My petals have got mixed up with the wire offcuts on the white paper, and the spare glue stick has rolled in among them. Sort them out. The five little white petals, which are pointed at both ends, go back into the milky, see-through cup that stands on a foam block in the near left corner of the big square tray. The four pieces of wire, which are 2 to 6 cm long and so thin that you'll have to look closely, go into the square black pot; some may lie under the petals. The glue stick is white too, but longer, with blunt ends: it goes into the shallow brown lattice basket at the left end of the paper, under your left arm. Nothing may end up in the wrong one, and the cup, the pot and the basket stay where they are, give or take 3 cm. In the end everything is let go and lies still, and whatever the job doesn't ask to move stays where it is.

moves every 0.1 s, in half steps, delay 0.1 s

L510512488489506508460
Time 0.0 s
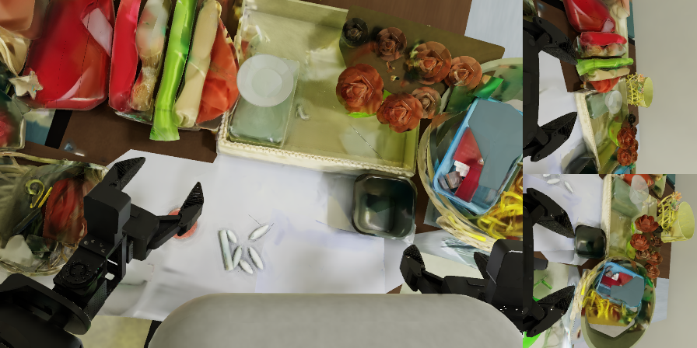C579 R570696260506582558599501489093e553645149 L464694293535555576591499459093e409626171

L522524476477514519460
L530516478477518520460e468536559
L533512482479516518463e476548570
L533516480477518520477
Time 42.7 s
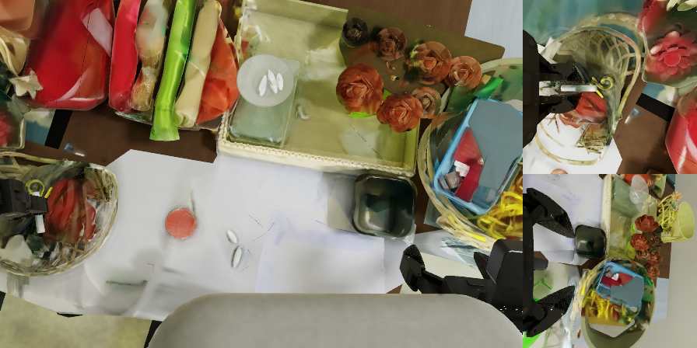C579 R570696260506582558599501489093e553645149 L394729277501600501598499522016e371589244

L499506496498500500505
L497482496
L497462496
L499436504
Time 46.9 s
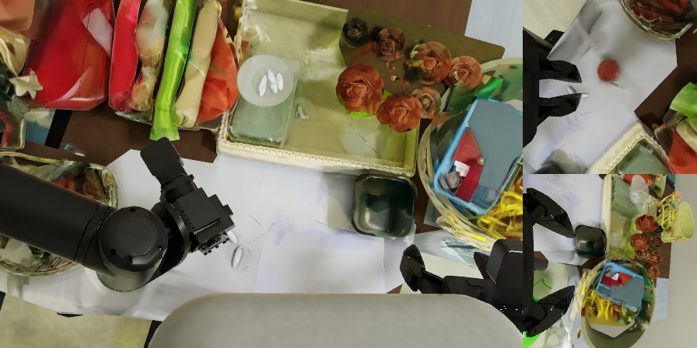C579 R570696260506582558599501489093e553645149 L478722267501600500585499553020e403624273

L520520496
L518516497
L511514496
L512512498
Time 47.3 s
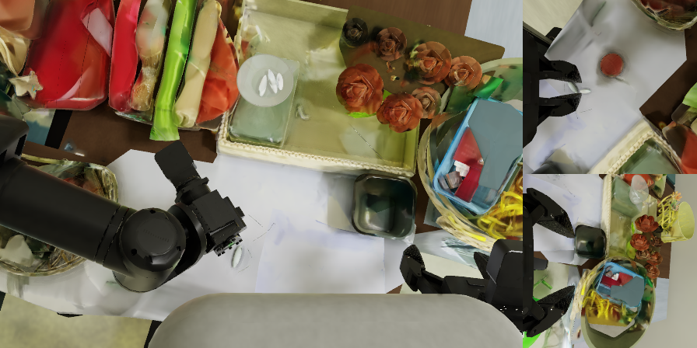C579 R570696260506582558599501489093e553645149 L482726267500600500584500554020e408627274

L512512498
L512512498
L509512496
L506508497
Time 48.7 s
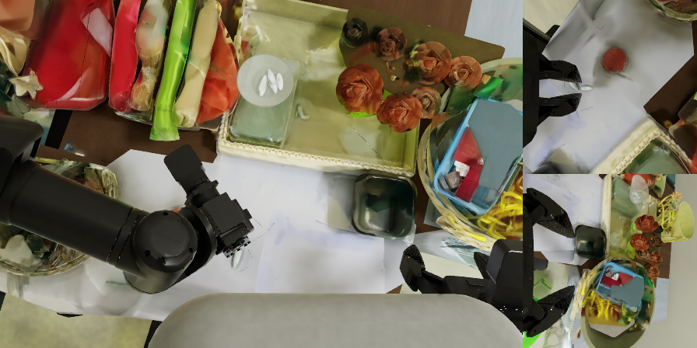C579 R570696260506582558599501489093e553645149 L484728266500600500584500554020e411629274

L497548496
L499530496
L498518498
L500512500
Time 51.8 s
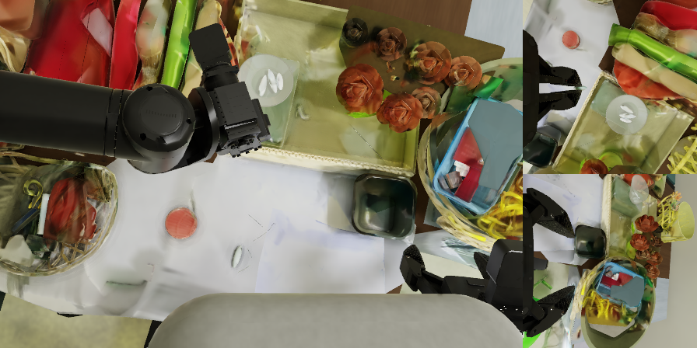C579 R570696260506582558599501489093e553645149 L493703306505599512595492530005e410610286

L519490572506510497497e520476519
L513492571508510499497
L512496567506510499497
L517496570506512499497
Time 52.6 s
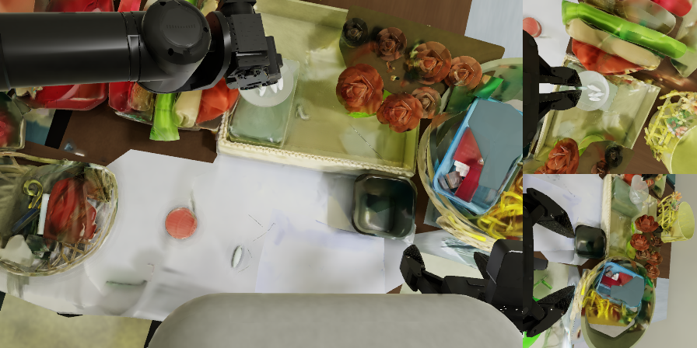C579 R570696260506582558599501489093e553645149 L498702330509598518598488517005e418605291

L502542512
L500544502
L499536496500502500515
L499522496500502500515
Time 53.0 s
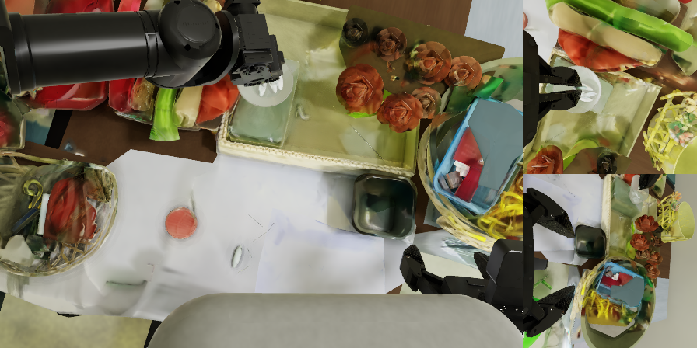C579 R570696260506582558599501489093e553645149 L499711335509598518598488518005e424608292

L502510498500500500512
L502506498500500500505
L501484494
L498462490
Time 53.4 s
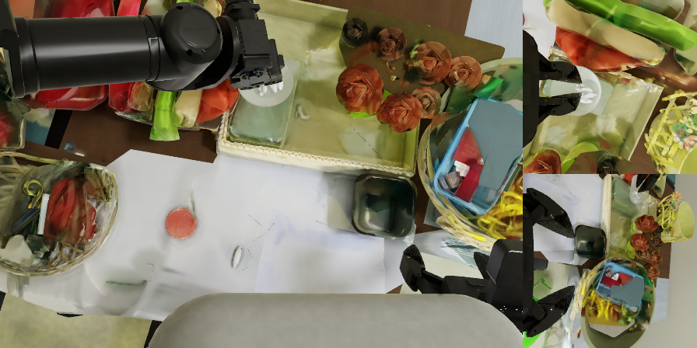C579 R570696260506582558599501489093e553645149 L499713334508598518598488517018e423609292

L496426489500500498505
L496402489500500498505
L496392489
L497394486
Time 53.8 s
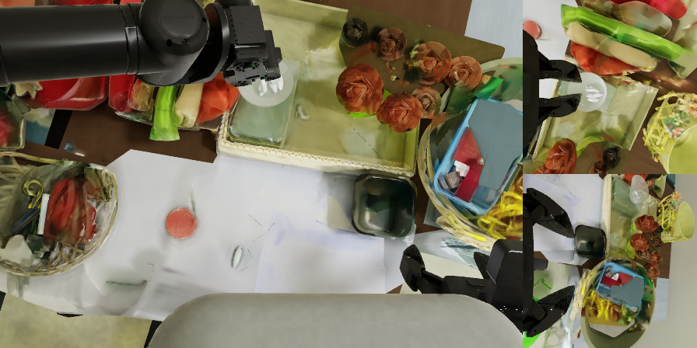C579 R570696260506582558599501489093e553645149 L497701332508598517598489517022e418604291

L501436492
L504478499
hold
hold
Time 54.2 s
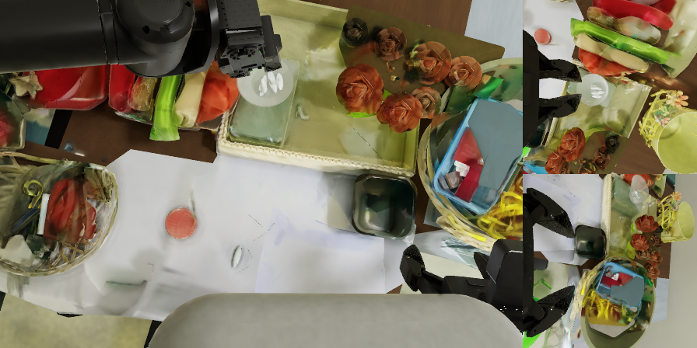C579 R570696260506582558599501489093e553645149 L497688330509598518598488517023e414600291

hold
L497518482498502502500e500508498
L486566437496510509500e499532492
L474620373491522516500e499560482
L468654307485532519500e498582470
L469652266481538516500e499592460
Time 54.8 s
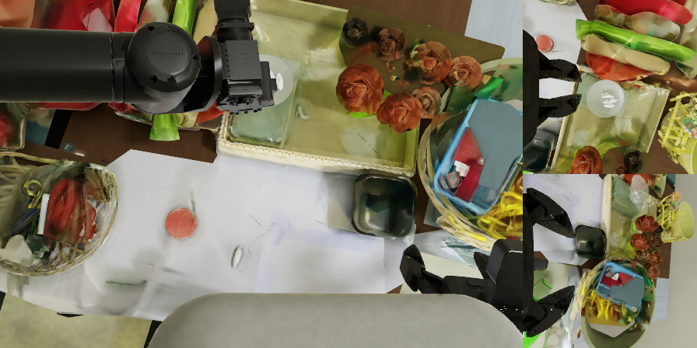C579 R570696260506582558599501489093e553645149 L493703315503599516600496507023e413607288

L471628245479538510500e497592452
L477590258480534504500e494580448
L486556293482528499500e496564454
L492528367487516498500e498540468
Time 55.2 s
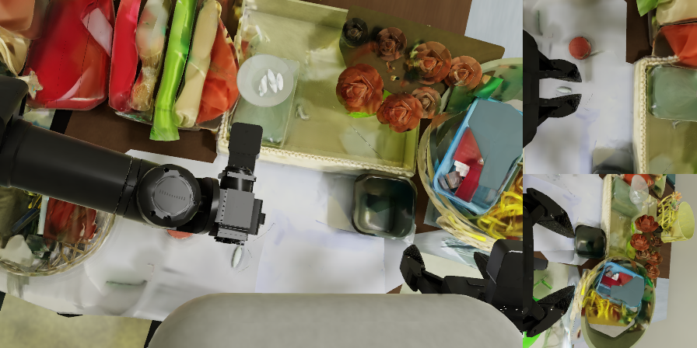C579 R570696260506582558599501489093e553645149 L488726269500600504598501482023e412623280

L498510443494506499500e499518486
L502502487
hold
hold
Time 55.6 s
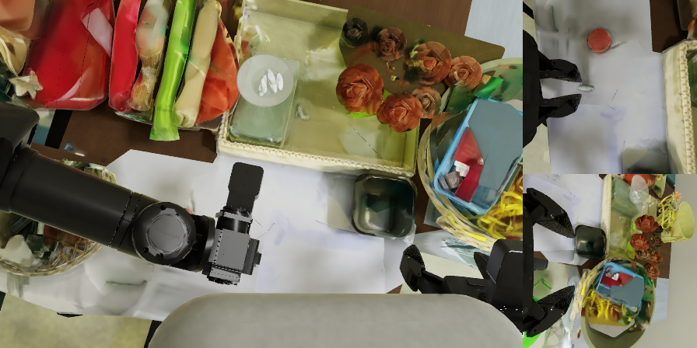C579 R570696260506582558599501489093e553645149 L487729257500600500597500477023e411627276

hold
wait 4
L498526498500506502500
L498552498500512502500
L495548497498508500500
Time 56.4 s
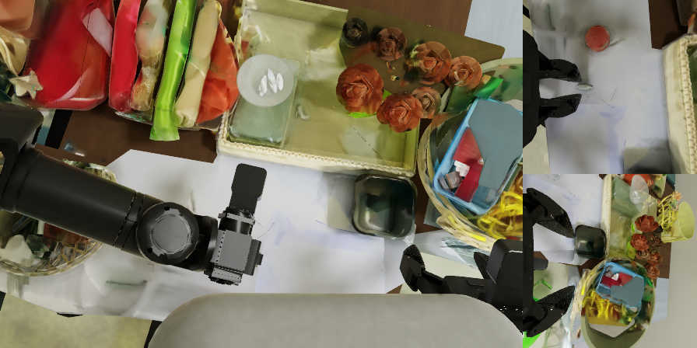C579 R570696260506582558599501489093e553645149 L488730257500600500597500475023e412628276

L496530499
L498518498
L499514496
L498510498500500500478
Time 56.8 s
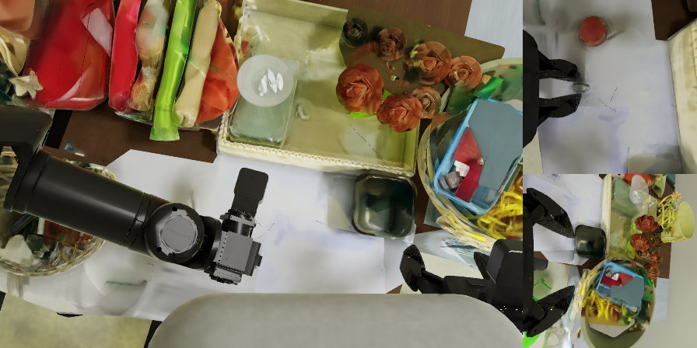C579 R570696260506582558599501489093e553645149 L487737257500600500596500472023e415630276

L498504500500500500478
L498502498500500500486
hold
hold
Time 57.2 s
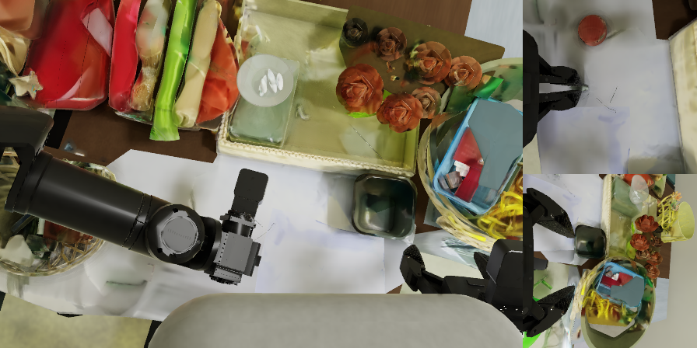C579 R570696260506582558599501489093e553645149 L487738257500600500596500472005e415630276

hold
L500484500
L500468500
L502446502
L503430506
L503454506
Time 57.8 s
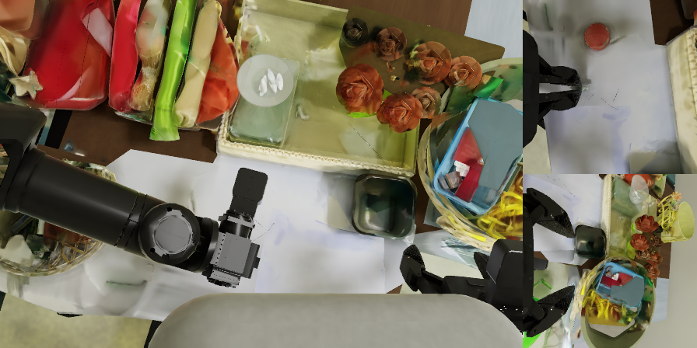C579 R570696260506582558599501489093e553645149 L487731256500600499596500472005e413628276

L503484506
hold
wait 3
L505484528502496500496
L510470553504492497496
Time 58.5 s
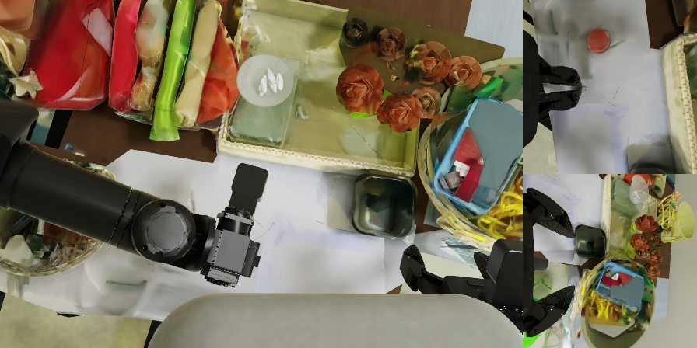C579 R570696260506582558599501489093e553645149 L487727257500600500596500472005e411626277

L517462570507490497496
L515464568506490497496
L516464566505490495496
L515464568505490495496
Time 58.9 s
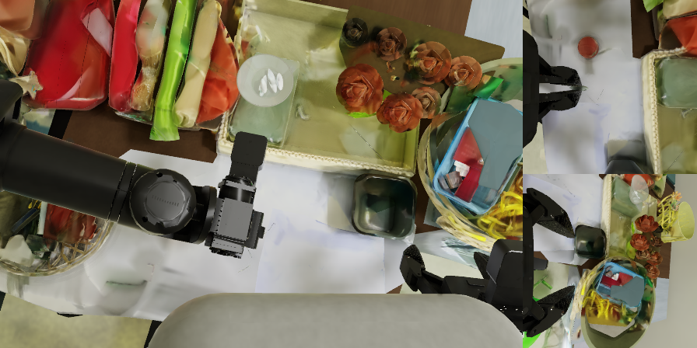C579 R570696260506582558599501489093e553645149 L489720269502600503598499479005e410621280

L512464567506490497496
L513464571506490497496
L513464569506490497496e502468520
L513464571506490497496e504468520
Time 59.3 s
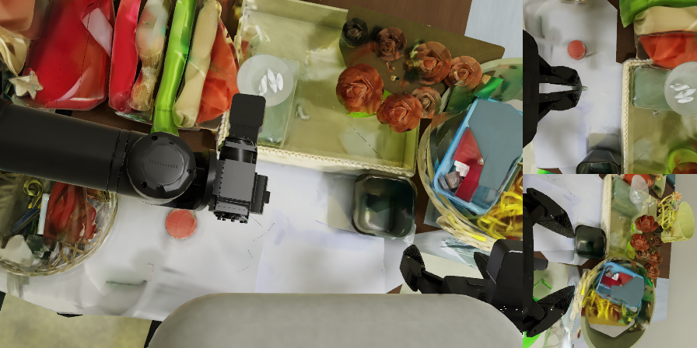C579 R570696260506582558599501489093e553645149 L492713280504600505599497485005e409617282

L513466569506490497496
L513466569505490495496
L513470571505490495496
L514476575506488497496
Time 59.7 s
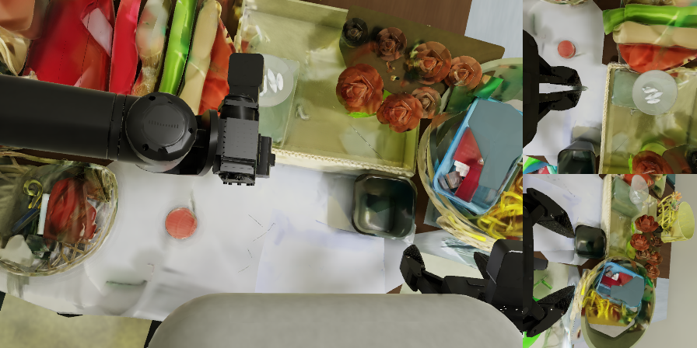C579 R570696260506582558599501489093e553645149 L494706295506599509600495493005e410612285

L516478574506490497496
L518484574505490495496
L516490576505490495496
L516494572506490497496
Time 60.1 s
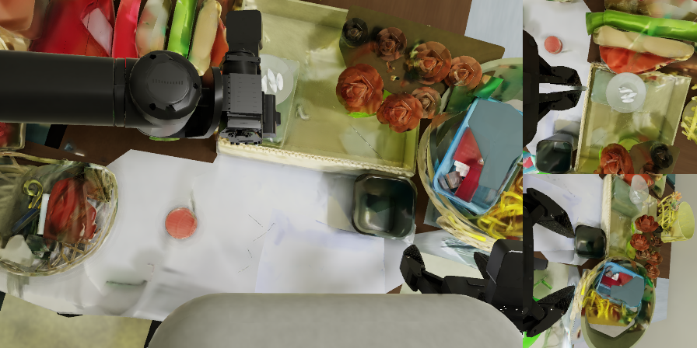C579 R570696260506582558599501489093e553645149 L497702310507599513600492500005e413609287

L518494574506490497496
L518494574504490497496
L516494574506490497496
L514516566504494497496
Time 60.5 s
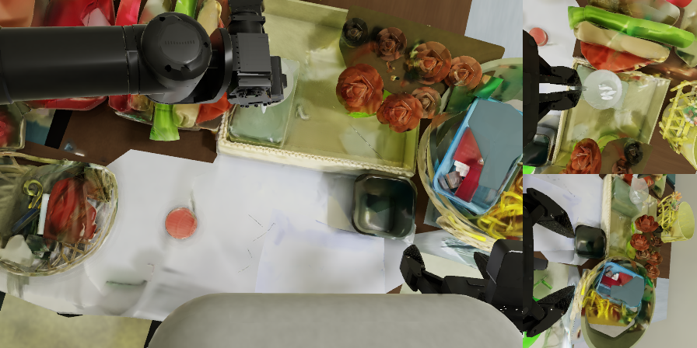C579 R570696260506582558599501489093e553645149 L499701322508598516599491506005e417609289

L513540557
L508544545
L504544522
L501546504
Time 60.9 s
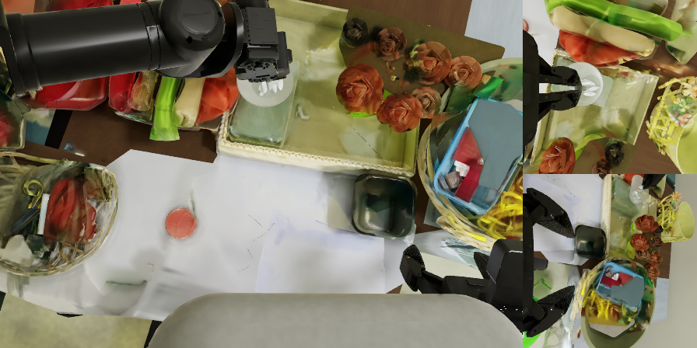C579 R570696260506582558599501489093e553645149 L502707335509598518599489509005e424610291

L499538494498500500514
L499526494500500500514
L500512498500500500511
L501508496498500500505
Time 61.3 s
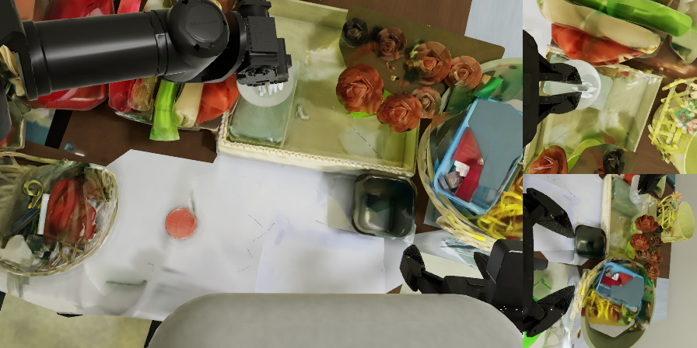C579 R570696260506582558599501489093e553645149 L502713335509598518599489509015e426612291

L501484494
L498462490
L496428491
L495404487
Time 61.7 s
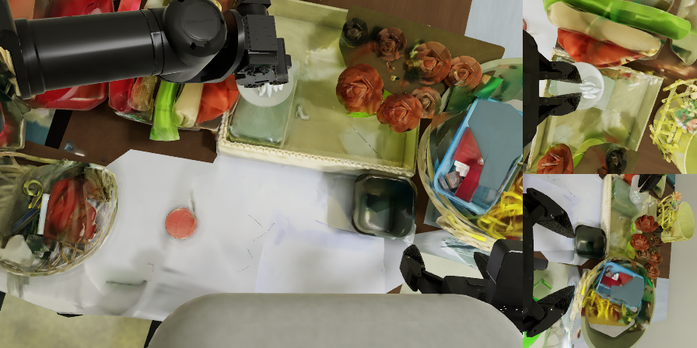C579 R570696260506582558599501489093e553645149 L501708333508598517599490509018e424610291

L497394486
L495394485
L499438492
L502478502
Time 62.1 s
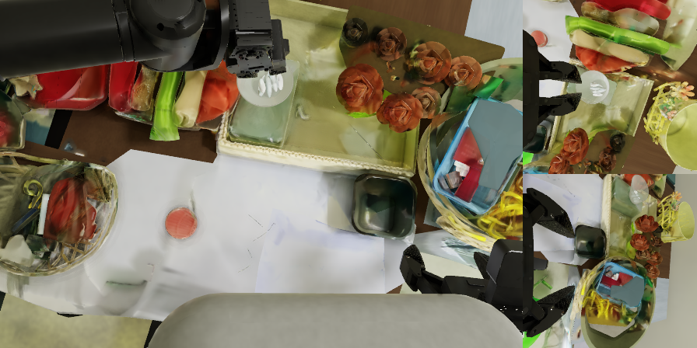C579 R570696260506582558599501489093e553645149 L500689330508598517599490509018e417604291

hold
hold
R509498496502504502500e493494493
R532494488507512503500e475480474
R561492468510520500500e457462455
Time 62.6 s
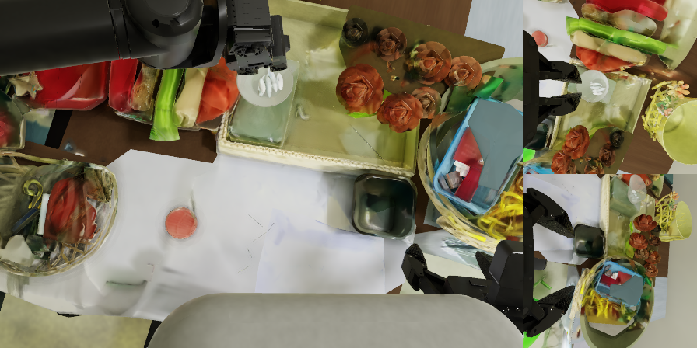C579 R571695260506581559599501488093e553644148 L500688331509598517599489509018e416603291

R584490448510524498500e447446445
R584492436505522495500e450446450
R563494447503516493500e465460466
R525500471500506498500e485480485
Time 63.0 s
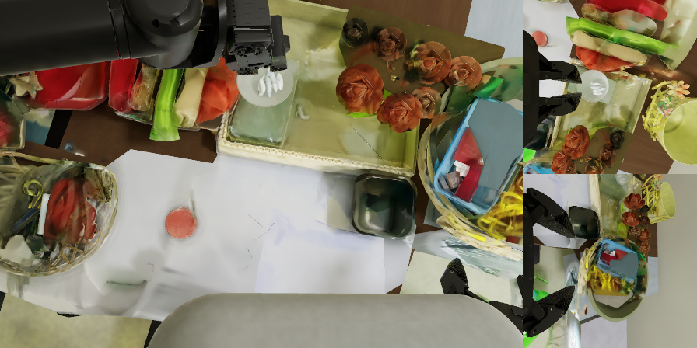C579 R587692252517575564596501473093e543635139 L500688330509598517599489509018e416603291

R504504489
hold
hold
hold
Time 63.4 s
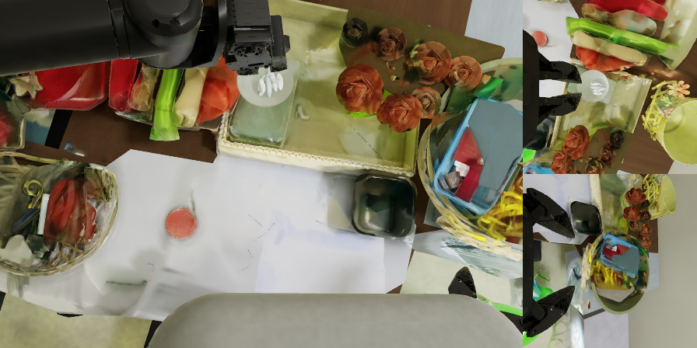C579 R588692250518575563596501471093e542633137 L500688330509598517599489509018e416603291

L499506496e500502498
L499518484500498502500e500510498
L500538467499496504500e503518495
L500556445497494505500e505528493
L501568429495492505500e506536489
L500574411493490505500e506542487
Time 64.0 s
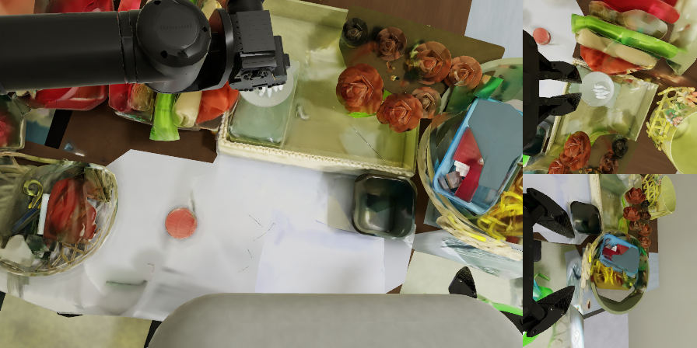C579 R588692250518575563596501471093e542633137 L499695325505598518599492515018e416607290

L497576397493490505500e507546484
L496574383493490503500e505548481
L495568373492488501500e506550477
L493560365490488502500e505550475
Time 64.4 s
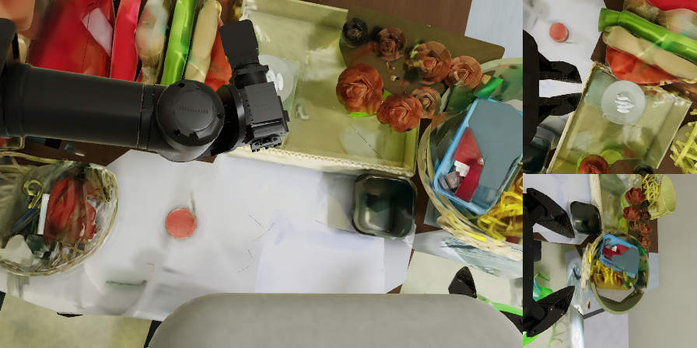C579 R588692250518575563596501471093e542633137 L498709306501599515597495525018e417616286

L492550361488486500500e507550472
L491540363488486500500e505548471
L490530370487486498500e505544471
L491520377487488498500e503538471
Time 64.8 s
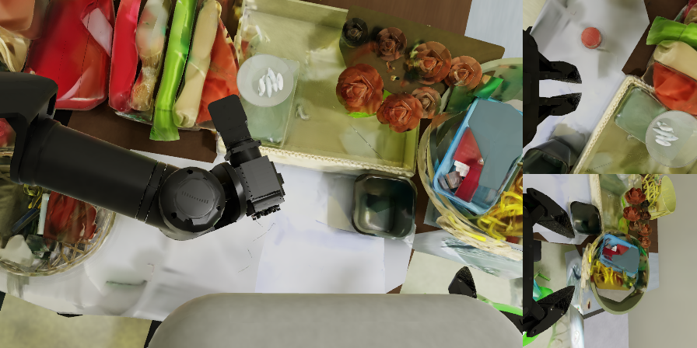C579 R588692250518575563596501471093e542633137 L496718284499600510594497535018e418624282

L490512394487488498500e501534473
L491506410489490498500e502526477
L493502432491492498500e501520484
L498500456494496499500e502512489
